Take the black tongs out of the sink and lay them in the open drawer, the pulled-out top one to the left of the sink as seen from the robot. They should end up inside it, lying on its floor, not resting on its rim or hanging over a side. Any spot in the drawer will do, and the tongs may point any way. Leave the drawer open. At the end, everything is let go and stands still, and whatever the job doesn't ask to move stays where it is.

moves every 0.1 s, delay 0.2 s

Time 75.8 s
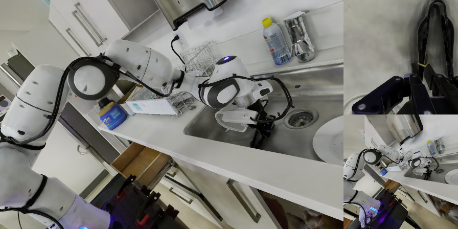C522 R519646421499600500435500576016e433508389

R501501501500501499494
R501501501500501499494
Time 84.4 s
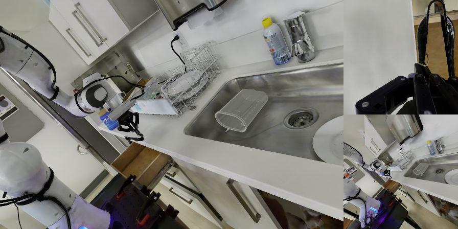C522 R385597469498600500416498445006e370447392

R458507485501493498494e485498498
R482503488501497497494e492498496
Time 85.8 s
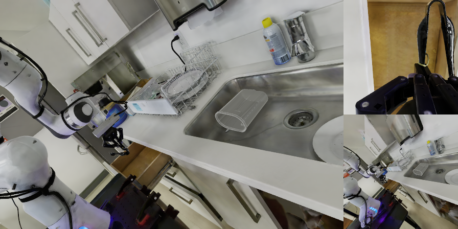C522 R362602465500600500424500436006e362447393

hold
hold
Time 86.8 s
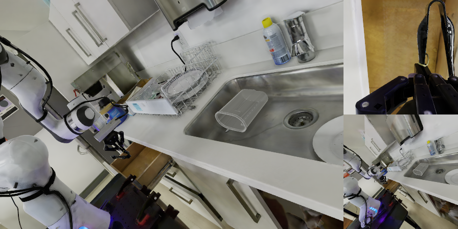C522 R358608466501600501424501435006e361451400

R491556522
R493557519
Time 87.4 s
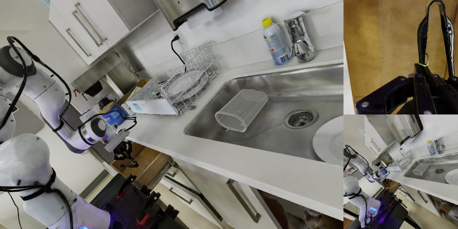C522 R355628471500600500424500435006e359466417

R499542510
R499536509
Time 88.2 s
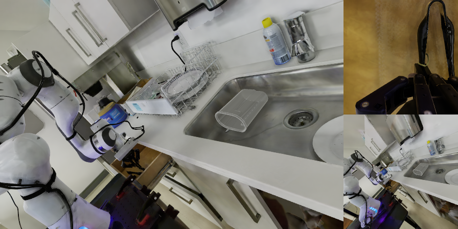C522 R354644473500600500424500435006e358479427

R499520504
R499517504
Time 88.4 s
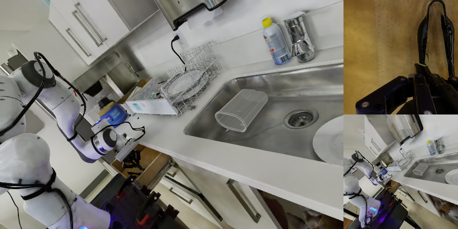C522 R354646473500600500424500435006e358481427

R499514504
R499512504
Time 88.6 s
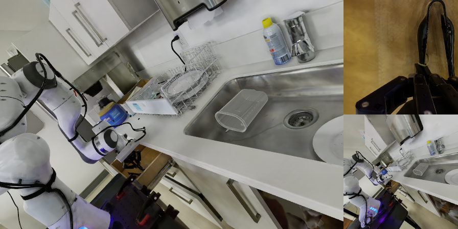C522 R354647473500600500424500435006e358482428

R499511504
R500510503
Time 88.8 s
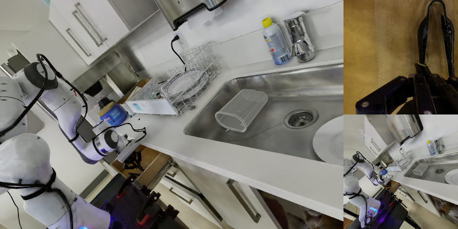C522 R354648474500600500424500435006e358483428

R500507502
R500504501
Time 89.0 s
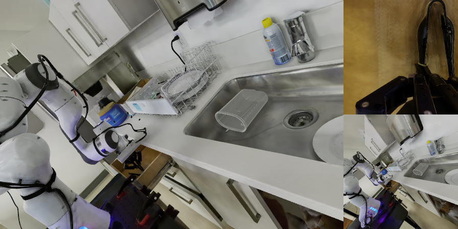C522 R354649474500600500424500435006e358484429

hold
hold
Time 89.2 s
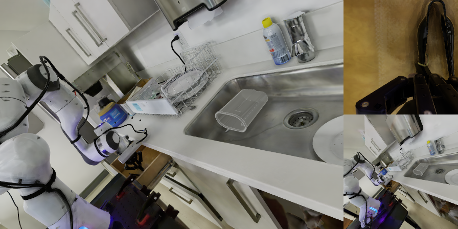C522 R354651474500600500424500436006e358485430

R500498499
R500498499
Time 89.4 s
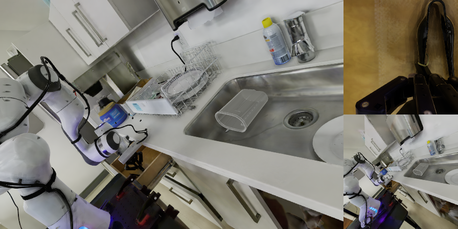C522 R354651475500600500424500436006e358485430

R500498499
R500498499
R500498499
R500498499
R500498499
R500498499
R500498499
R500498499
R500498499
R500498499
R500498499
R500498498
R500499498
R500499497
R500500498
R500500498499500500523
R500500499499500500523
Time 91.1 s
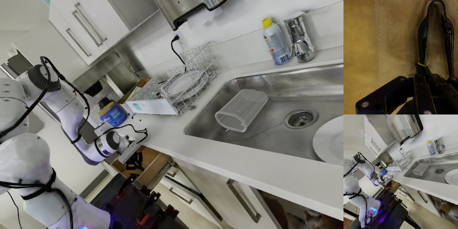C522 R354651475500600500424501436006e358485430

R500500499499500500522
R500500499499500500513
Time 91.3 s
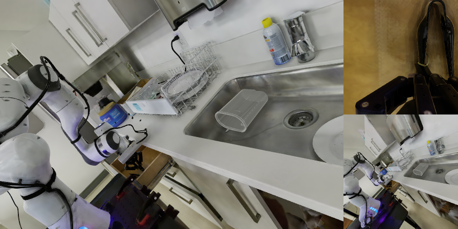C522 R354651475500600500424501436011e358485430

R500500499499500500505
hold
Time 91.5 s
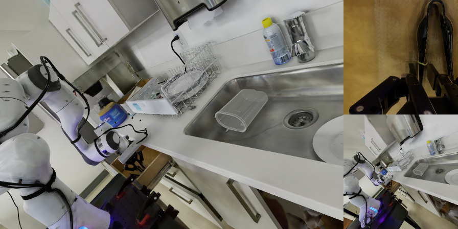C522 R354651475500600500424500436027e358485430

hold
hold
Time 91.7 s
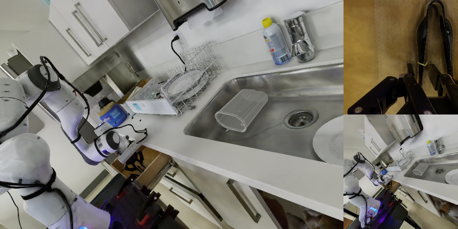C522 R354651474500600500424500436029e358485430

hold
hold
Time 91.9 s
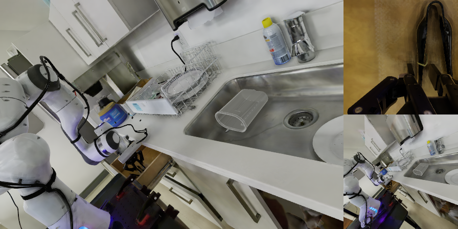C522 R354650474501600500424500436029e358485429

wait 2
R500490501
R500481501
R500462500
R499446499
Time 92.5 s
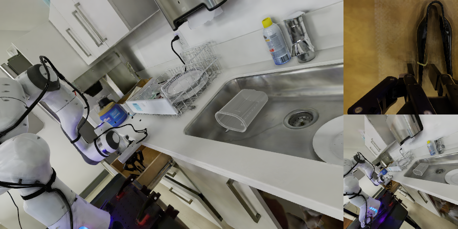C522 R354650474501600500424500436029e358484429

R499429497
R499419495
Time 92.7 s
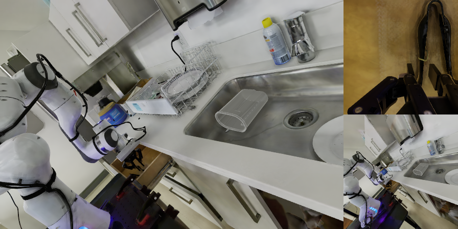C522 R354646475501600500424500436029e358481427

R499413493
R500411491
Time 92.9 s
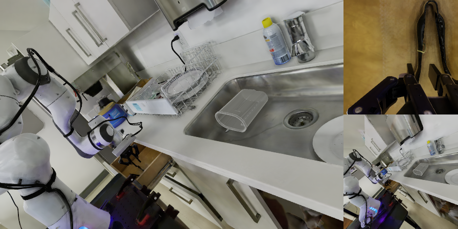C522 R354637476501600500424501435029e358473423

R501424490
R501437491
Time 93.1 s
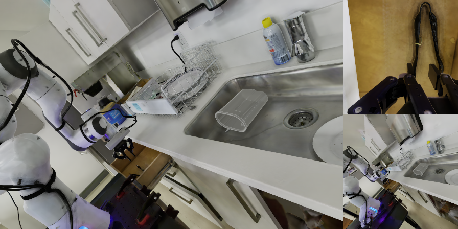C522 R354624477501600499424501435029e358464416

R501462492
R499481493
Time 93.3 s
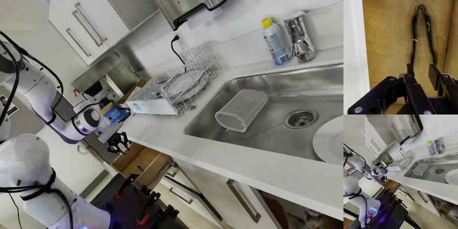C522 R354613476502600499424501436029e359457408

R498495495
R498502497500499503500
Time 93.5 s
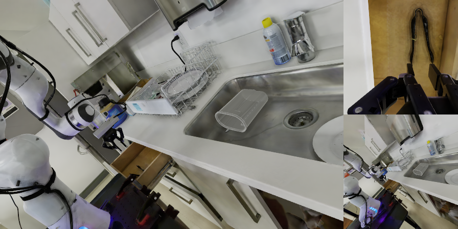C522 R354606475502600500423502436029e359452402

R498503500501499503500
R498502502501499503500
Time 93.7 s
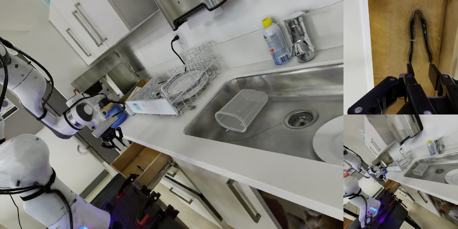C522 R354605474503600499424501436029e359451401

R498501503
R498501504
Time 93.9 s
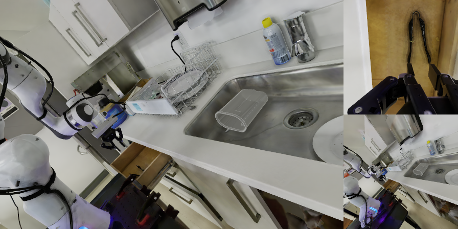C522 R354605474502600499424501435029e360451401

R499501504
R499501503
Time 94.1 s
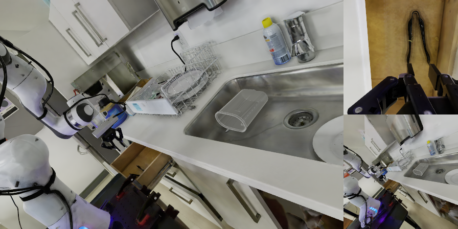C522 R354605474501600499424500435029e360451401

R499502502
R499502501
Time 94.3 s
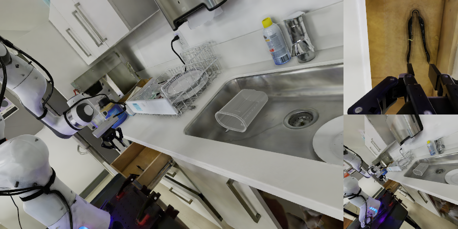C522 R354605474500600499424500435029e360451401

R500502500
R500502500
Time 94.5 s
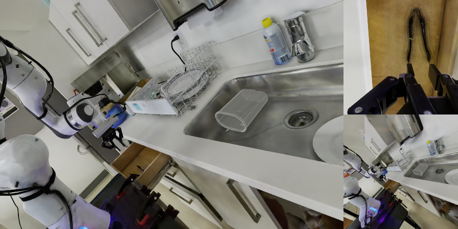C522 R354605474500600500424500435029e360451401

hold
hold
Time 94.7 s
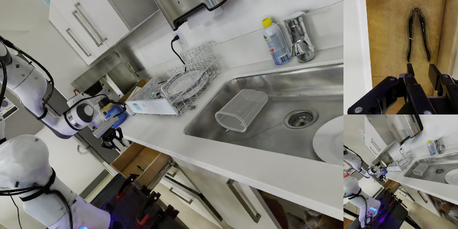C522 R354605474500600500424500435029e360451401

hold
hold
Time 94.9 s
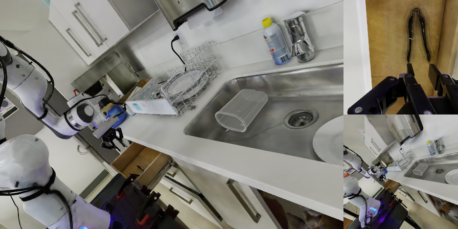C522 R354605474500600500424500435029e360452401

hold
hold
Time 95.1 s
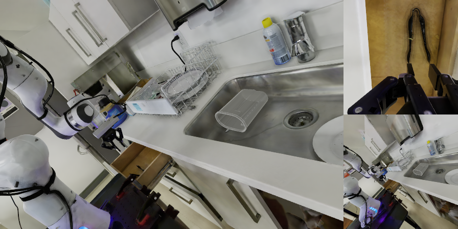C522 R354606474500600500424500435029e360452401

hold
hold
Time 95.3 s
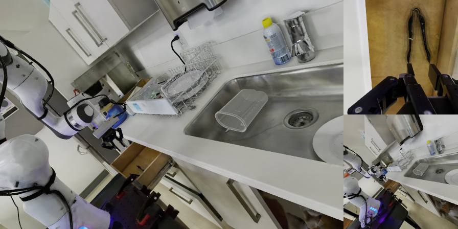C522 R354606474500600500424500435029e360452401

hold
hold
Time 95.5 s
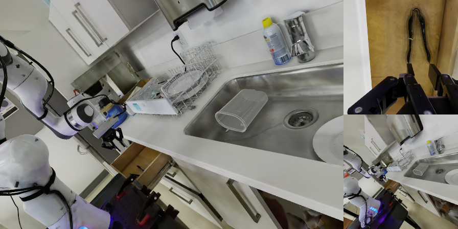C522 R354606474500600500424500435029e360452401

hold
hold
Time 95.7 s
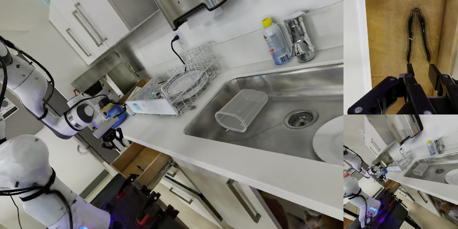C522 R354606474500600500424500435029e360452401

hold
hold
